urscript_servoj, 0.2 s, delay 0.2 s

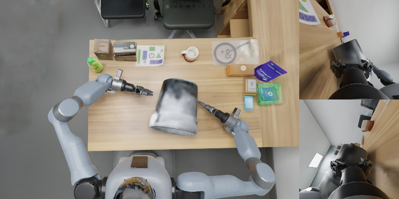R joints -48 12 -27 74 116 -26 -76, 405 -339 899, 51 86 8, 22 -4 -97, 103. L joints 152 66 -71 -66 -132 25 74, 451 -66 910, -25 -97 -5, -29 3 96, 103. Camera 284 -42 2089, 11 0 -99, 0 -100 0
servoj([-0.8408, 0.2174, -0.4713, 1.2945, 2.0191, -0.4596, -1.3307]) # right
rq_move(1) # right
servoj([2.6601, 1.1433, -1.2318, -1.1492, -2.3035, 0.4339, 1.2838]) # left
rq_move(0) # left

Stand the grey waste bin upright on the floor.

servoj([-0.8390, 0.2037, -0.4704, 1.2834, 2.0135, -0.4733, -1.3350]) # right
servoj([2.6499, 1.1203, -1.2193, -1.1582, -2.2965, 0.4366, 1.2815]) # left
